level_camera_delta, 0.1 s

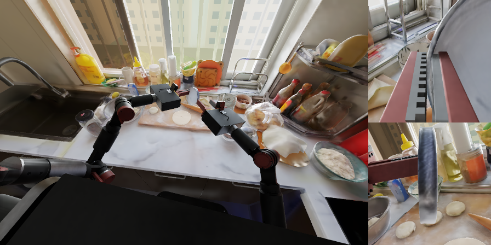R 90 357 410, -49 0 87, 82 35 46, 66. L 7 375 510, 86 18 49, 49 1 -87, 2. Base. Head 12 50. Camera 625, -1 76 64, 100 1 0

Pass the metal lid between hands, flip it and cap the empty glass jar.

R492511507500500500490 L500500500500500500498 B500500500
